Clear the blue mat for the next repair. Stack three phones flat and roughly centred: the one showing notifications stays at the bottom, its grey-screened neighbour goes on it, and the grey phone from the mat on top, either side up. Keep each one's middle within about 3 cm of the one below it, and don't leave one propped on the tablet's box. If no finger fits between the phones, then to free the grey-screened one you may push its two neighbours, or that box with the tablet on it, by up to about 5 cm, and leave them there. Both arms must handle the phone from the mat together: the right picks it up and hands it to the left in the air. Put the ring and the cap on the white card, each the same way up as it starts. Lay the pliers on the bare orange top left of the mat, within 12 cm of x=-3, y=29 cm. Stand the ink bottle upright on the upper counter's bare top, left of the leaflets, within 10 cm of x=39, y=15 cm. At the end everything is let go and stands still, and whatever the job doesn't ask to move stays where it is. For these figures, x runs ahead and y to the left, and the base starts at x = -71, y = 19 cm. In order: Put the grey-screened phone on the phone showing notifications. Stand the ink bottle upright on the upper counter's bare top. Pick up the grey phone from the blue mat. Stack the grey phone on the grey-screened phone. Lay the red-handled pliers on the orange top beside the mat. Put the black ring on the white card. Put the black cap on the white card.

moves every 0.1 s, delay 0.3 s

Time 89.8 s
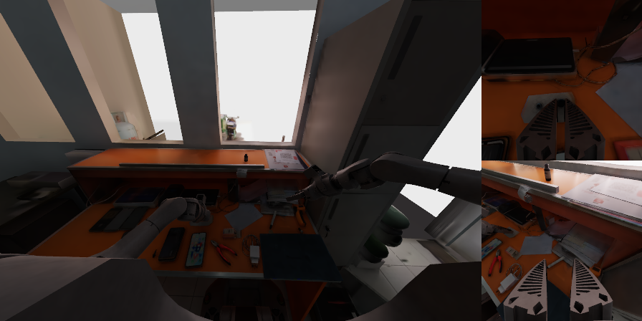C528 R569626389462576552581500559065e633550271 L448679398499582557600501501017e413584278 E500527

L497507502
L498507500
L499505500
L500503500500499500515
L500502499500499500515
L501501499500500500509
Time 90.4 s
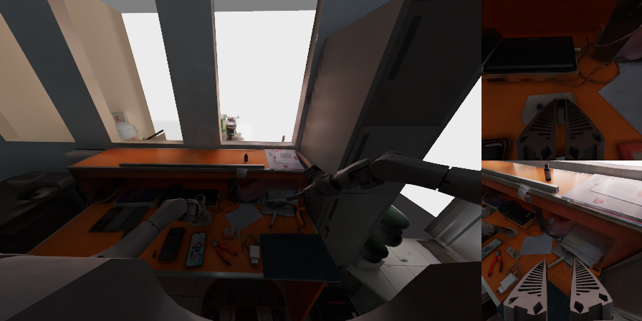C528 R569626389462576552581500559065e633550271 L447681398499582558600501501017e414584278 E500527

hold
hold
hold
hold
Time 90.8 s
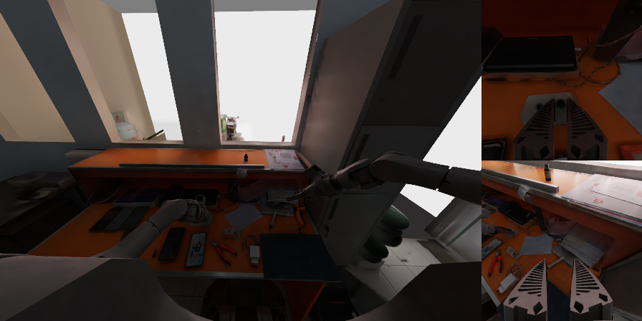C528 R569626389462576552581500559065e633550271 L447681398498582558600501502030e413584278 E500527

hold
L500488499
L500475499
L501464495499500499528
L501460490499500499528
L501461485500500500540
L503465480500501500540
L504482485499501500540
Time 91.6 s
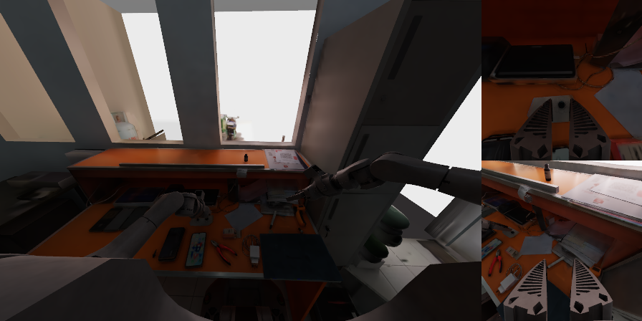C528 R569626389462576552581500559065e633550271 L447667397498582558600500503056e412584276 E500527

L504496494499501500523
L503500498500500499509
L503500499
L502500500
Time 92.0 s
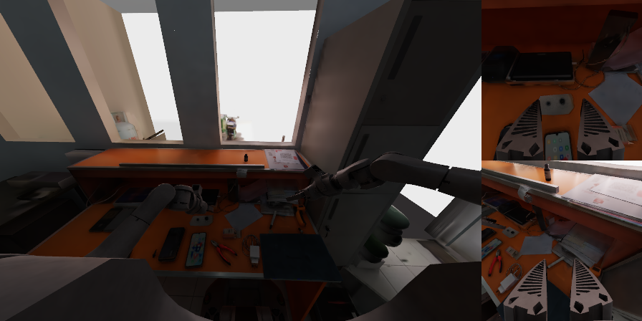C528 R569626389462576552581500559065e633550271 L447659392498582557600501502108e411584272 E500527

L502499500
hold
hold
hold
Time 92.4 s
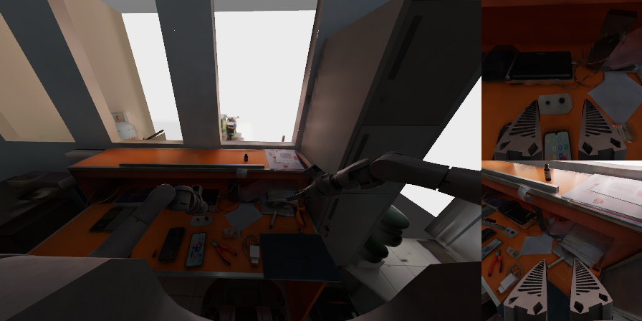C528 R569626389462576552581500559065e633550271 L447659392498582558600501502109e411585272 E500527

hold
hold
hold
hold
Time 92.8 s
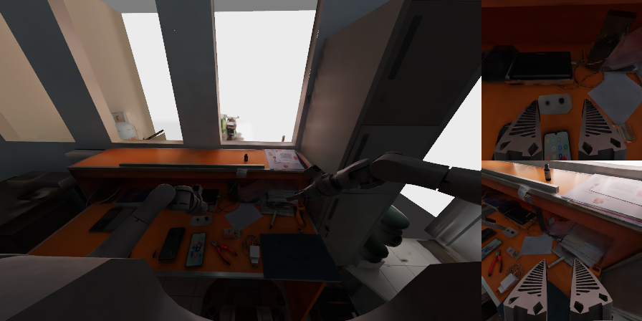C528 R569626389462576552581500559065e633550271 L447659392498582558600501502109e411585272 E500527

hold
hold
hold
hold
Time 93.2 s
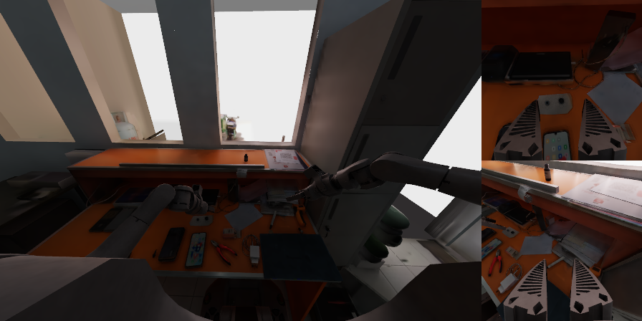C528 R569626389462576552581500559065e633550271 L447659392498582558600501502109e411585272 E500527

hold
hold
hold
hold
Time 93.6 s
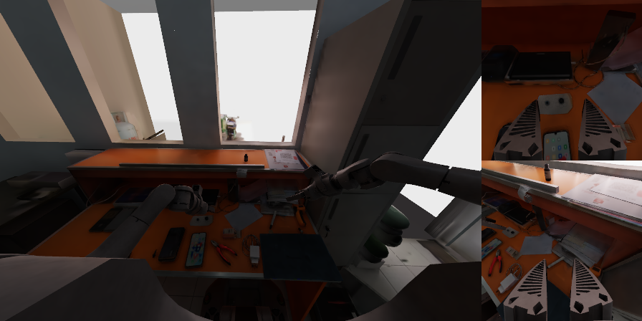C528 R569626389462576552581500559065e633550271 L447659392498582558600501502109e411585272 E500527

done
